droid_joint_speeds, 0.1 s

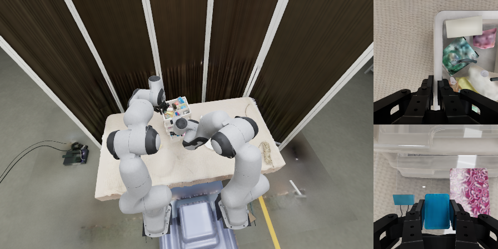R joints 18 18 12 -131 -45 168 12, 508 76 104, 37 10 -92, 24 -97 -1, 30. L joints 6 17 -13 -105 4 121 -68, 624 182 227, 0 1 -100, 25 -97 -1, 5. Camera -195 40 1248, 56 -3 -83, -8 -100 -2

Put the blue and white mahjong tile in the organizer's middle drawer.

[0.01, 0.00, 0.00, 0.01, 0.00, 0.00, 0.01, 1.00, 0.00, 0.00, 0.00, 0.00, 0.00, 0.00, 0.00, 1.00]
